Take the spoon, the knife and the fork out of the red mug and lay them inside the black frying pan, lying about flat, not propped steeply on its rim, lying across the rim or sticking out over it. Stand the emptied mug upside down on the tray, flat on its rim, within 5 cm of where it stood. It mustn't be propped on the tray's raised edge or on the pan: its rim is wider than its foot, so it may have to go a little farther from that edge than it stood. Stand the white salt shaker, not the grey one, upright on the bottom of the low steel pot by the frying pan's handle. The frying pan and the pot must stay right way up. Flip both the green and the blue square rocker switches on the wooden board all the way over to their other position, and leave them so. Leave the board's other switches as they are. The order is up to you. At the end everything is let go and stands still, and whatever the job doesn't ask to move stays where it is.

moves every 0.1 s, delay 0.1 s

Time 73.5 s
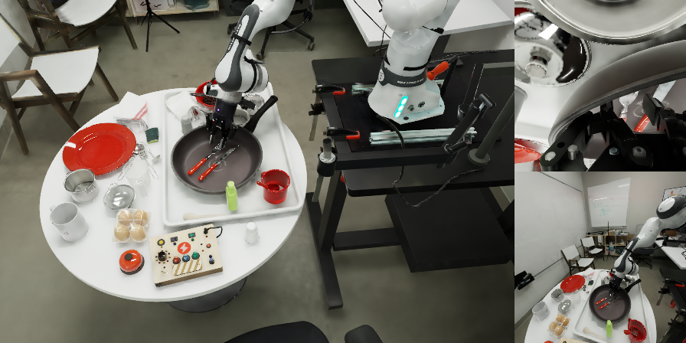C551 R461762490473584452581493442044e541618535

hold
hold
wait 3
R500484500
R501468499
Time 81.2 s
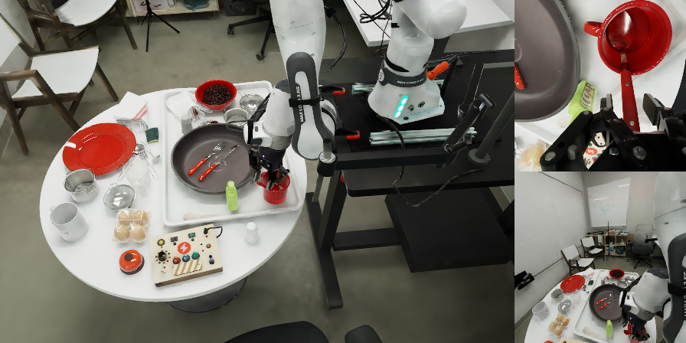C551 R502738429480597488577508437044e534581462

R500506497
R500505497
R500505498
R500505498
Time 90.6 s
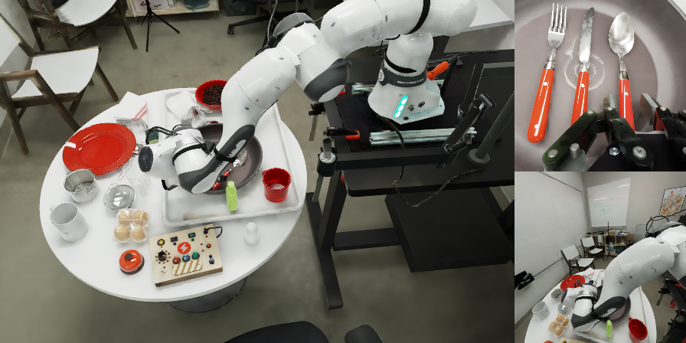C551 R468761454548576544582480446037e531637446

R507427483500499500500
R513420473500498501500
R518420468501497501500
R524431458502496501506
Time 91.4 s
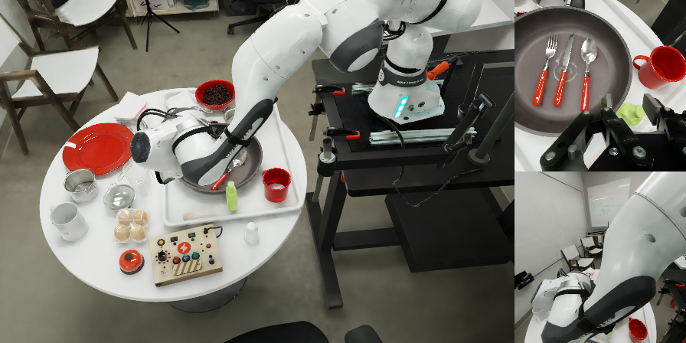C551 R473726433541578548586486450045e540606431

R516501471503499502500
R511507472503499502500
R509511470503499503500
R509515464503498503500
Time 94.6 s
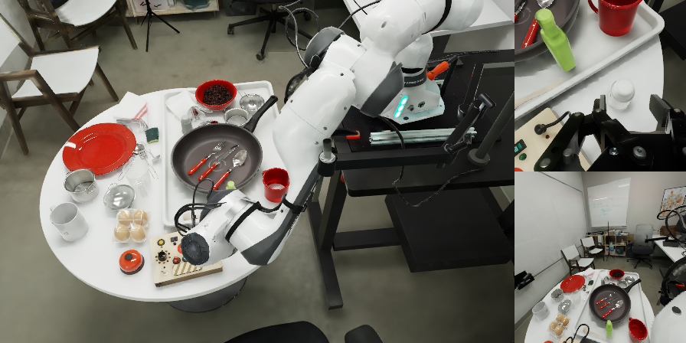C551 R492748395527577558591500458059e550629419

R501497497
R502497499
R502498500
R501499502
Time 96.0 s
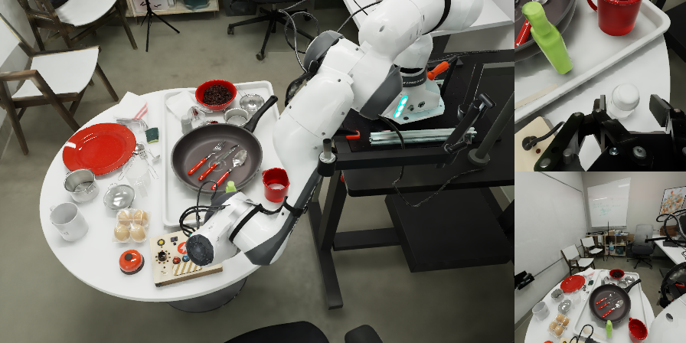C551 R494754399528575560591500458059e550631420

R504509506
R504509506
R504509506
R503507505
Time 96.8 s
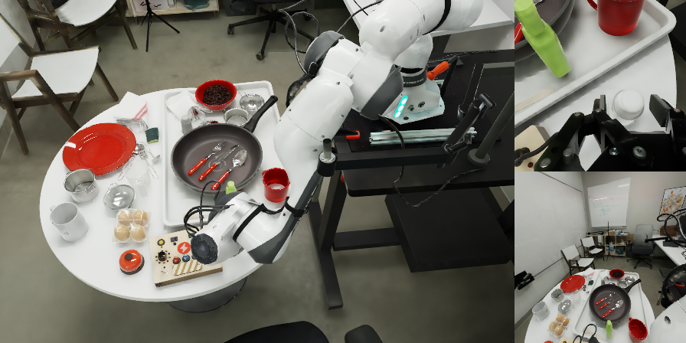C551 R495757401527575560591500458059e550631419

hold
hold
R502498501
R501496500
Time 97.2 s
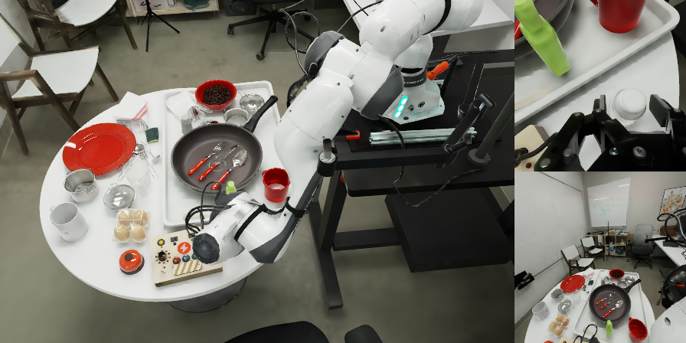C551 R495759402526576559591501459059e551630419

R501495499
R500496499
hold
hold
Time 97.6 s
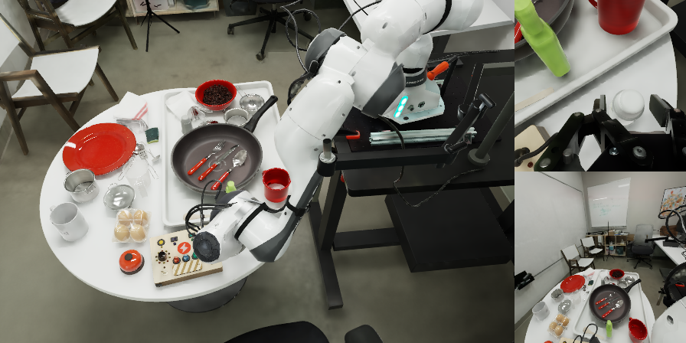C551 R496757402526576559591501459059e551629419

R501502500
R501502500
R500502499
hold
hold
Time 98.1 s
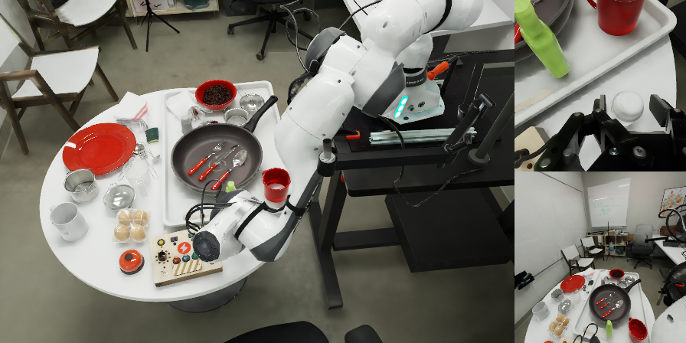C551 R496757402527576559591500459059e551628419

hold
R499501500500500500460
R499501500500500500460
R499501500500500500460
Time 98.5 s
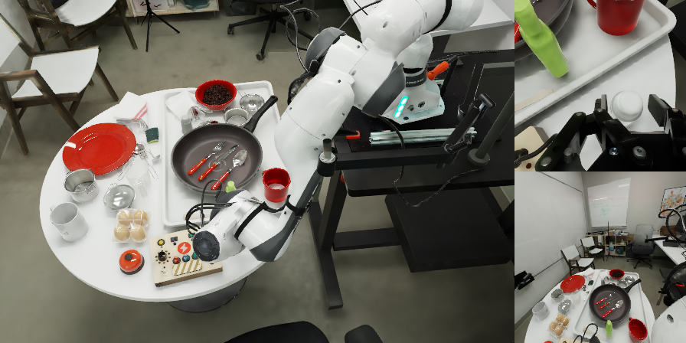C551 R496757402527576559591500459051e551628419

R499501500500500500460
R499501500500500500462
R499501500500500500463
R499501500500500500463
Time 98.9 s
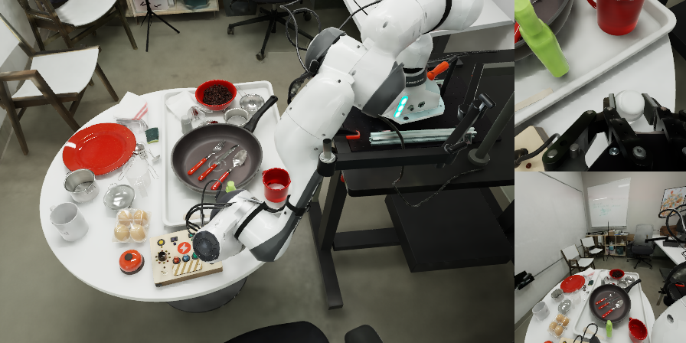C551 R496757402527576559591500459038e551628419

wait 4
R499485500
R499469500
R499451502
R502436505
R505438520
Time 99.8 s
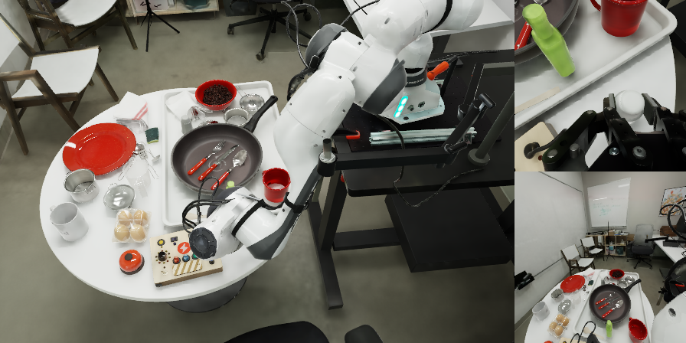C551 R493753401526577558591500459038e551624419

R508446535
R510458544
R509472552
R509481555
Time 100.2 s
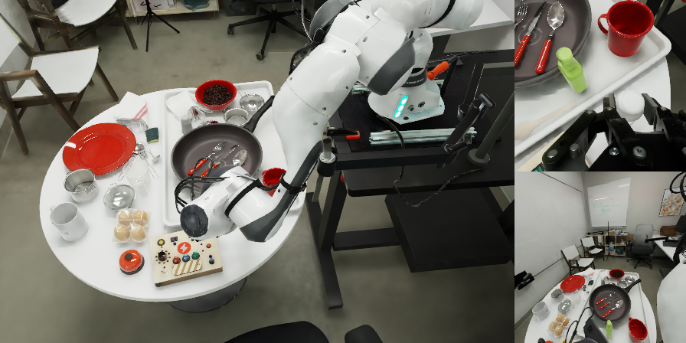C551 R491739407527577558591500458038e551611419

R508485557
R510488543
R509487542
R508486543
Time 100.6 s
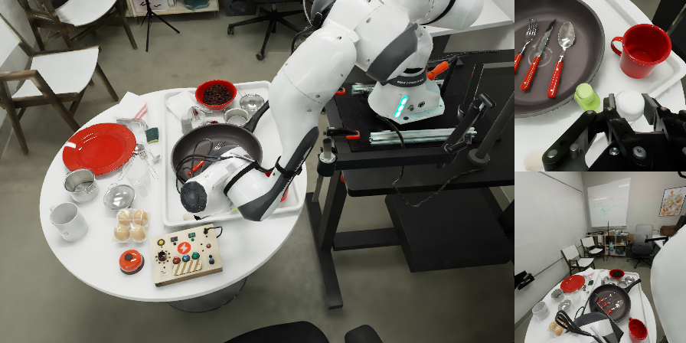C551 R490738421527576559591500458038e551604420

R506486548
R507487539e496469515
R507487540e495469517
R507487541
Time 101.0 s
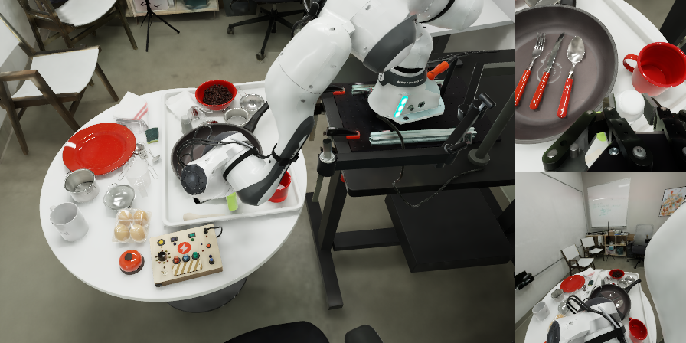C551 R488737433527576559591501458038e550600423

R507487545
R508488535
R508488537
R507488539
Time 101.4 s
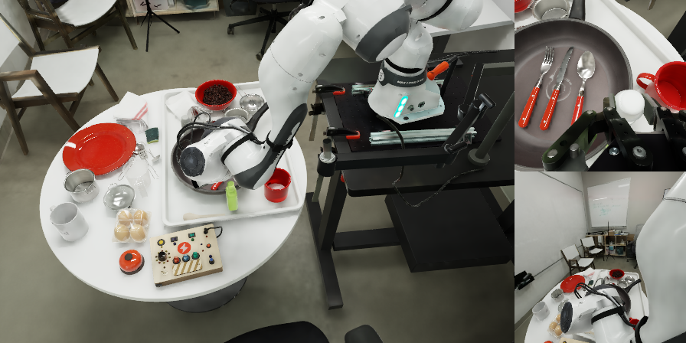C551 R487736445527576559591501458038e547597426

R507488545
R508489535
R508489537
R507488538
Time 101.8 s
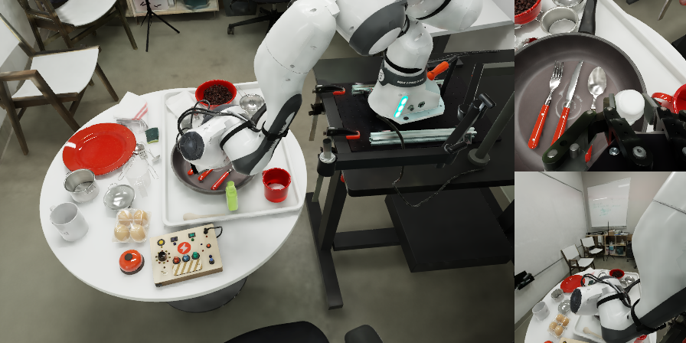C551 R485735456527576559591501458038e546594429

R506488544
R508489534
R508489535
R508490536
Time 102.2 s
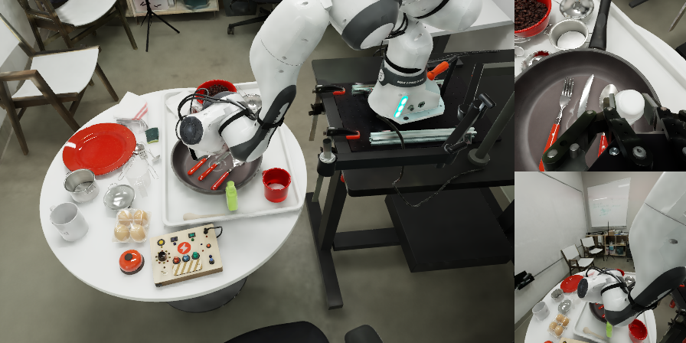C551 R484734468527576559591501458038e544593432

R507489542
R508490533e495480520
R508490534e494480522
R507490535
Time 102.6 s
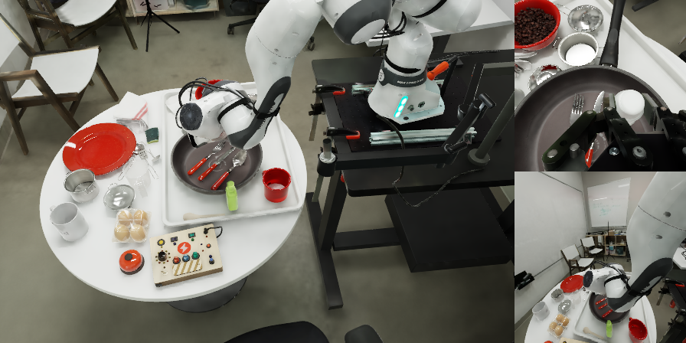C551 R482733480527576560591502458038e541592436

R507490539
R508491530
R508491532
R507491534
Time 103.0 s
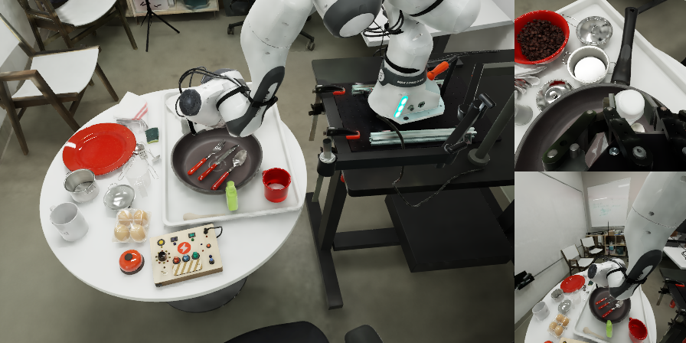C551 R481732492527576560591501458038e538591440

R506491539
R508492530
R507493532
R507494533
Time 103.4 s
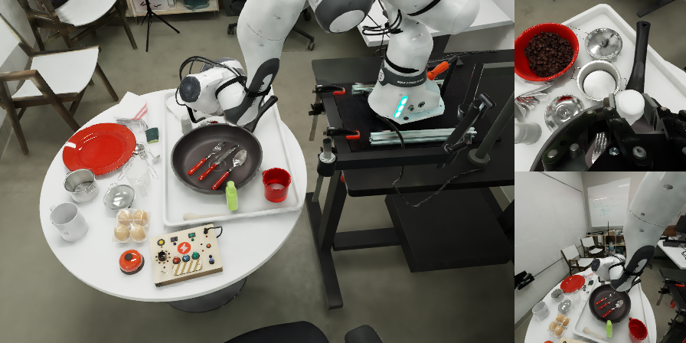C551 R479731503527576560591501458038e536591445

R506494539
R507495530
R506505529
R506515529
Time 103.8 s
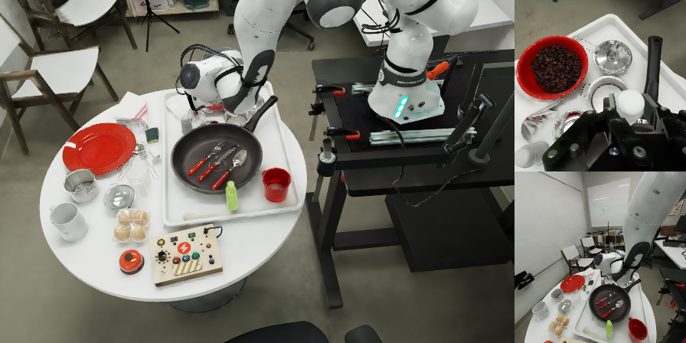C551 R478730514527576559590501457038e534591449

R505522531
R504534524
R503541515
R501544505
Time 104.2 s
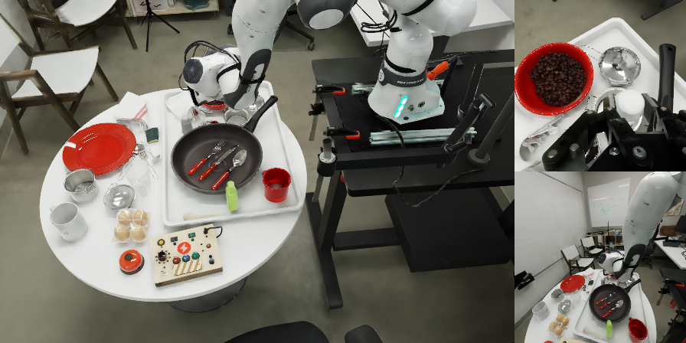C551 R479735523527576559590501457038e530595453

R501541499
R500529496
R500524495
R501520495
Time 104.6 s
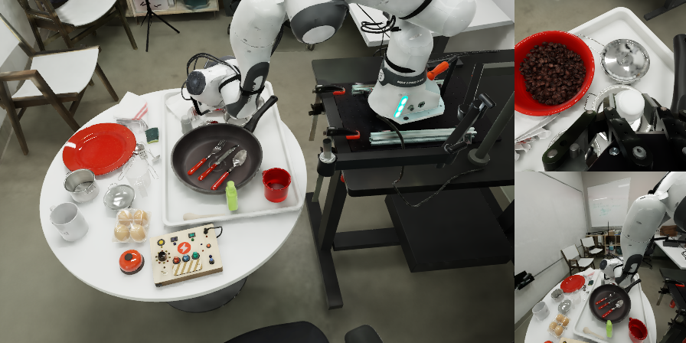C551 R479745525527575560592499460037e527603454

R502519494498502502490
R503518495498502502490
R503517495498503502490
R503516495499503501490
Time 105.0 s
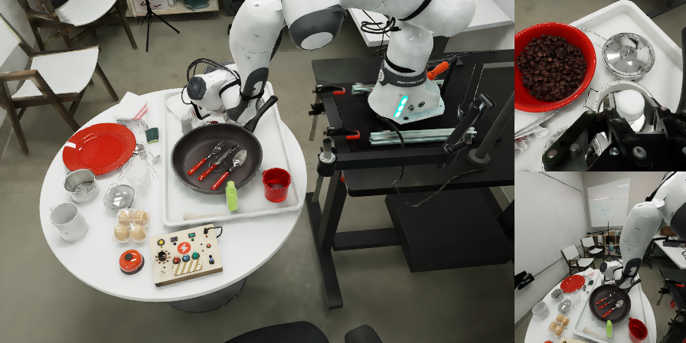C551 R478749525526576560592499461037e526607455

R503516494499503501490
R503515494499502501490e496505509
R504513494499503501490e497503509
R504509495499502501490
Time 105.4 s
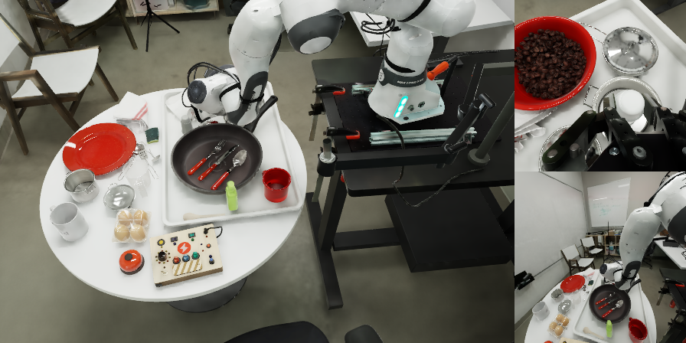C551 R478753525526576560592500460037e526610455

R504506496
R503503496
R504503496
R504503496
R504503496
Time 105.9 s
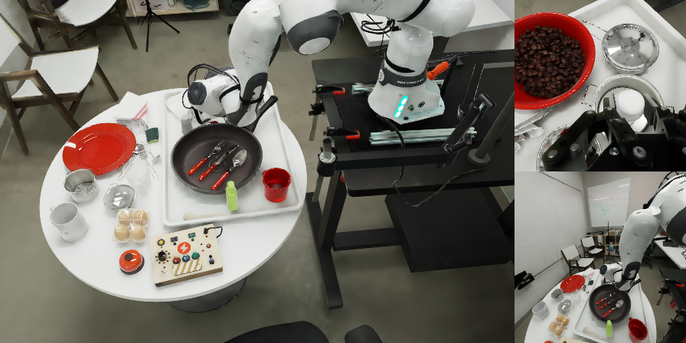C551 R478754525526576560592500460037e525611456

R504502496
R502500497
R501498498
R500497498
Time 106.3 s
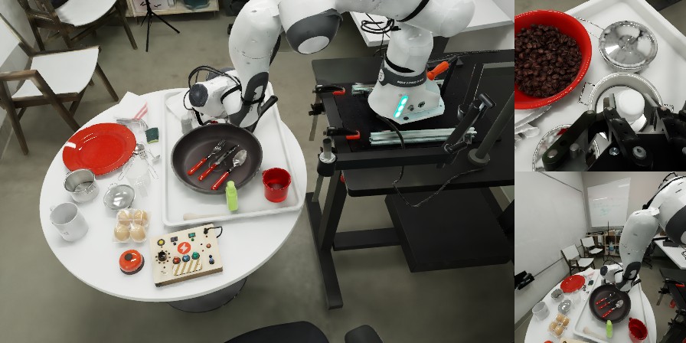C551 R479755524526576560591500459037e525611457

R501497498
R501497498
R502498499
R503498500
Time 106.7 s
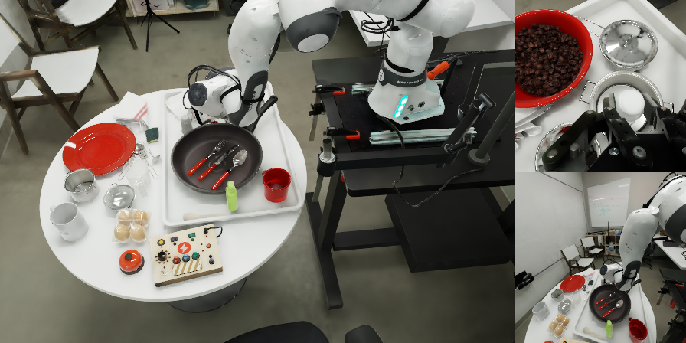C551 R478755524526576559591501459037e525610457

R504499500
R504499500
R502499500
hold
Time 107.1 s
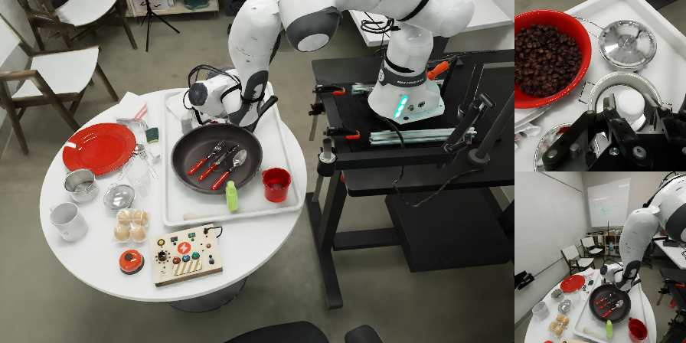C551 R479755524526576559591500459037e525610457

hold
hold
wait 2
R500500500500500500521
R500500500500500500521
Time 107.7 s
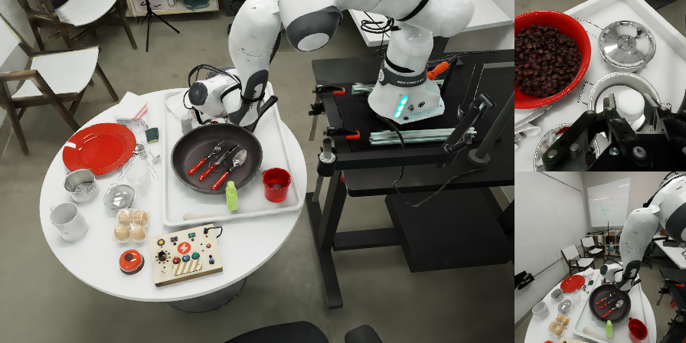C551 R479755524526576559591500459037e525610457

R500500500500500500521
R500500500500500500514
hold
hold
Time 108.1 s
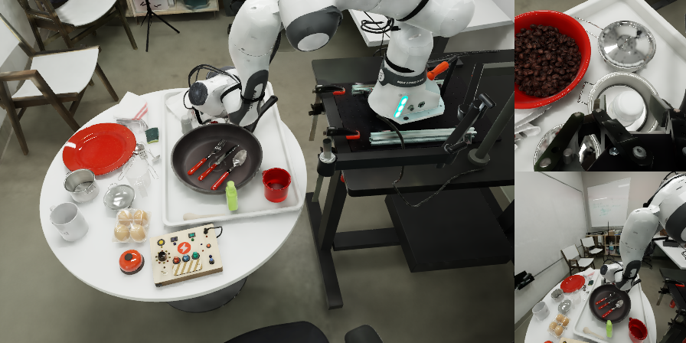C551 R479755524526576559591500459058e525609457

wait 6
R500488500
R500475500
R500460500502499499505
R501449501503497499505
R503436500506494498513
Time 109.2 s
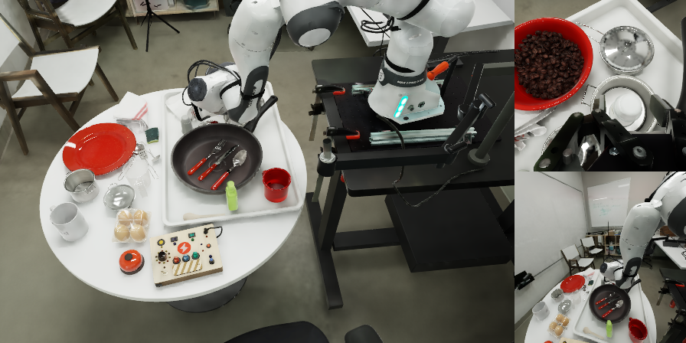C551 R478749524526576559591501459061e526605456

R505429500509492497509
R506424499511491496517
R507422498512491496509
R507429499511492497514
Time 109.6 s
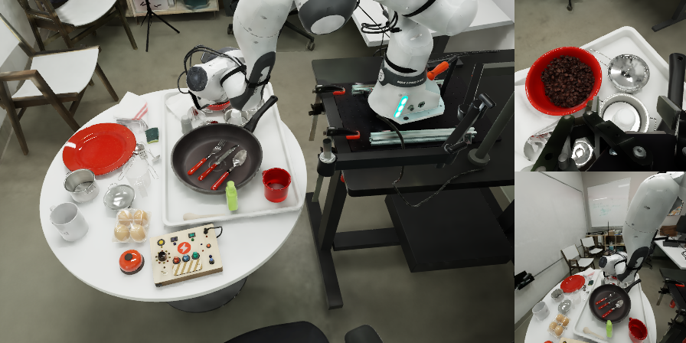C551 R477730525521571567594503466078e532594450

R507437500509493497506
R506457501506496498505e519473493
R505475502504499499500
R503487502
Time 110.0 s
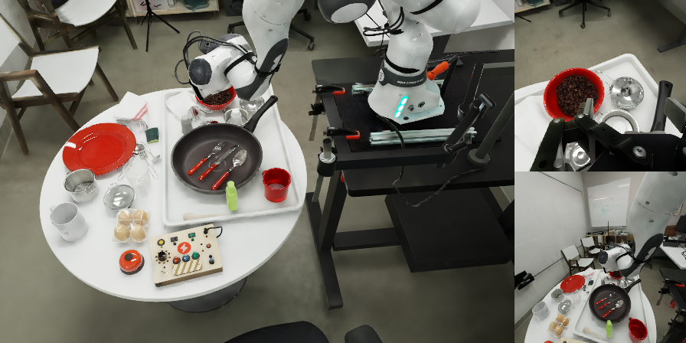C551 R478714524518565574597503474088e539584444

R501493503
R499494503
R498494503
R497495502
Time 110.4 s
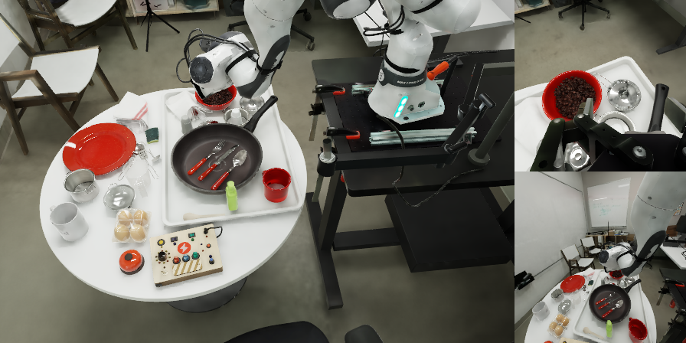C551 R480713524518564575597503474088e540583445

R497496501
R497497500
R497498499
R497499499
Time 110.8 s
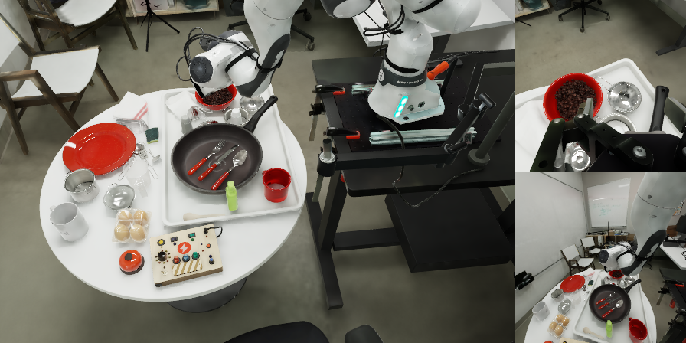C551 R479712525518563575596504473088e540582445

R498500499
hold
hold
hold
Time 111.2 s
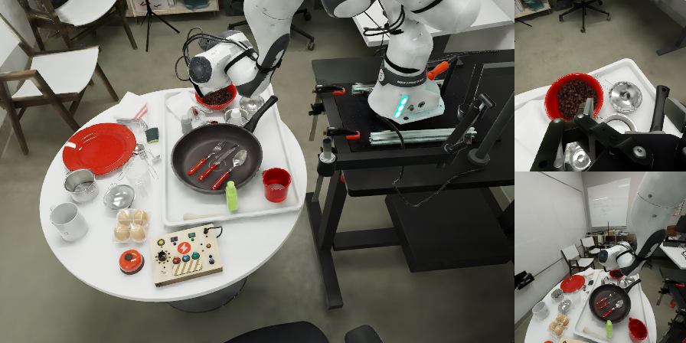C551 R479712524518563575596504473088e541582444

hold
R499503496500499499500e500503498
R499509480502497497500e500507493
R499518457505495495500e501515485
R500528429509492492500e502524475
R504537405513490491500e504535466
R511542387516487492500e507544459
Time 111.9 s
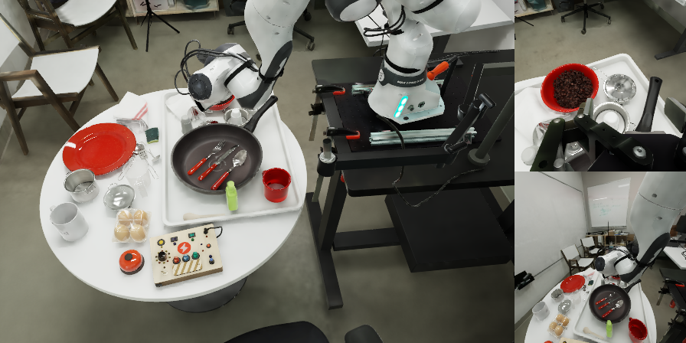C551 R480715511518559579597500478088e542584441

R521544377518485493500e510551455
R532542373519484495500e514555454
R542537375519484497500e517557456
R549531381518484500500e519557460
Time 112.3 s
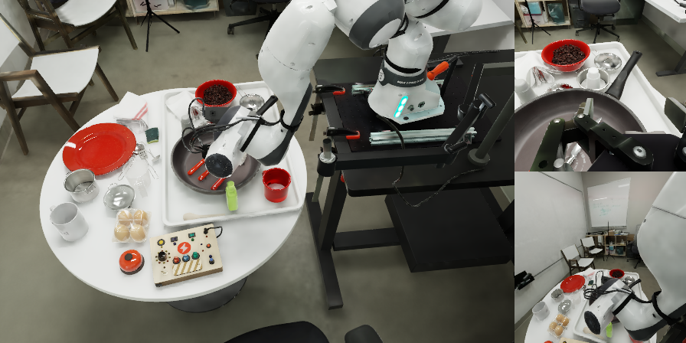C551 R488724472509544589600495492088e546594429

R553525391516486502500e520554465
R554519404514488504500e519551471
R550514421511490504500e517546477
R541512441508493504500e513539483
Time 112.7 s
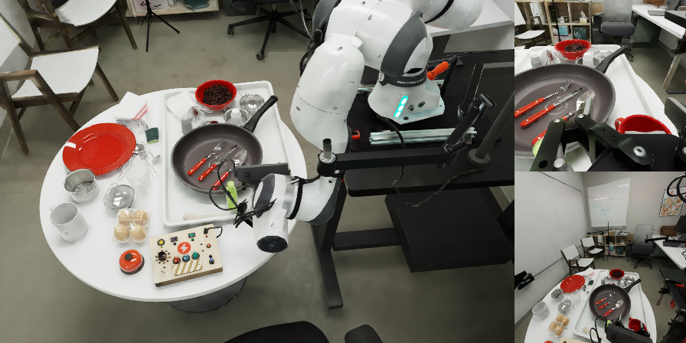C551 R506728438493529596600498508088e554605418

R528511463505496502500e508531490
R514512483503499501500e502523495
R505512496
R501512502
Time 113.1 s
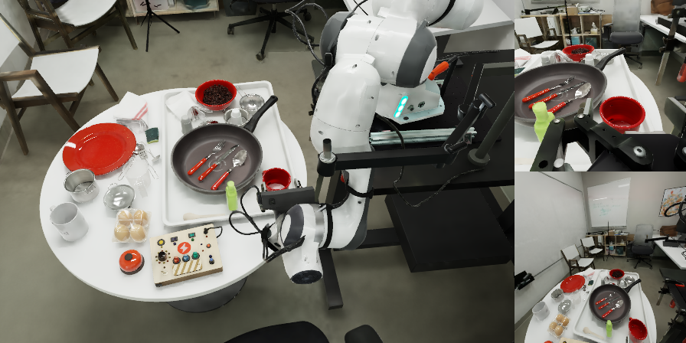C551 R515728425485523596599502515088e558611414

R502512503
R503512502
R504512502
R504511501
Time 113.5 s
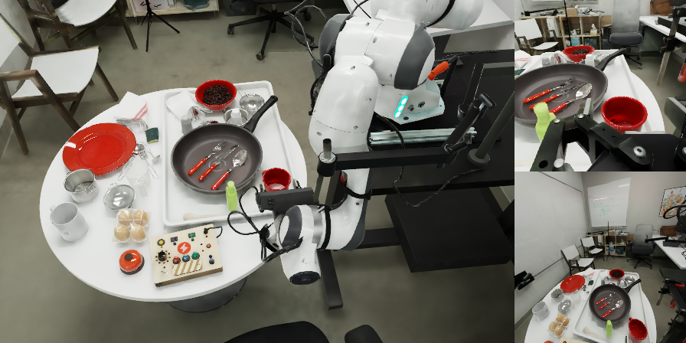C551 R514728425486522596599502514088e557613414

R504508501
R503505500
R502501499
R501499499
